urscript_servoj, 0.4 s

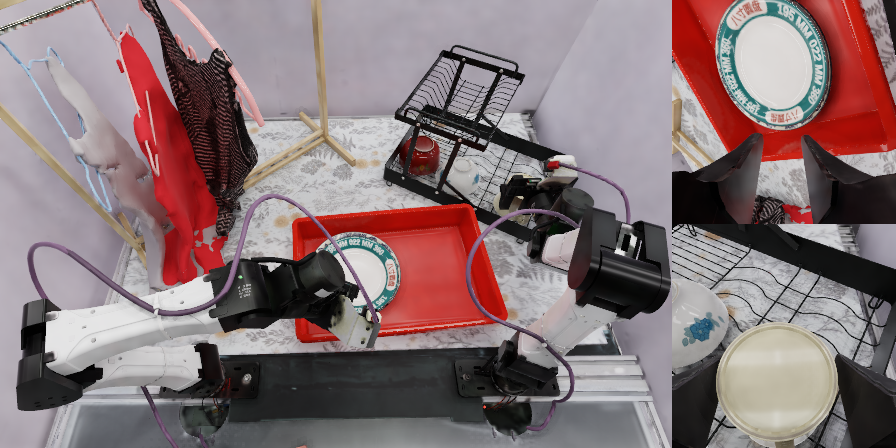R joints -23 101 32 58 -21 -4, 426 -416 97, 98 -1 -18, -1 -100 0, 88. L joints -72 65 57 -45 -4 50, 127 46 177, 27 -53 -81, -79 36 -50, 33. Camera -128 22 850, 52 2 -86, 0 -100 -3
servoj([-0.3958, 1.7696, 0.5589, 1.0113, -0.3711, -0.0646]) # right
rq_move(9) # right
servoj([-1.2489, 1.1361, 0.9889, -0.7918, -0.0752, 0.8767]) # left
rq_move(164) # left

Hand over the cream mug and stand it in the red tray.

servoj([-0.3974, 1.6788, 0.5852, 0.8949, -0.3796, -0.0573]) # right
rq_move(151) # right
servoj([-1.0490, 1.1346, 1.0001, -0.6674, 0.1839, 0.8268]) # left
rq_move(161) # left
